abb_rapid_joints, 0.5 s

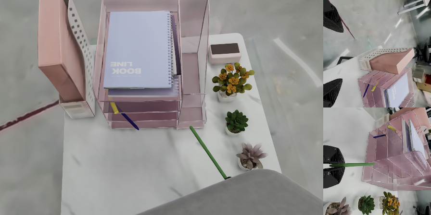R joints 34 -80 46 -142 -39 -20 -44, 234 -154 165, 78 35 -52, 30 -94 -18, 4. L joints 25 26 73 -153 -5 78 -95, 265 448 373, 75 -29 -59, -36 -93 -1, 92. Camera 142 33 885, 41 -4 -91, -11 -99 0
T_ROB_R: MoveAbsJ [33.9,-80.0,46.2,-142.4,-39.2,-19.9,-43.8], vmax, fine, tool0;
T_ROB_R: g_MoveTo 3.8;
T_ROB_L: MoveAbsJ [25.1,26.2,72.7,-152.7,-4.6,77.7,-95.2], vmax, fine, tool0;
T_ROB_L: g_MoveTo 92.4;

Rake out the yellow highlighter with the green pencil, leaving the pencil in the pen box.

T_ROB_R: MoveAbsJ [32.5,-80.8,46.4,-144.1,-41.7,-17.9,-44.9], vmax, fine, tool0;
T_ROB_R: g_MoveTo 0.0;
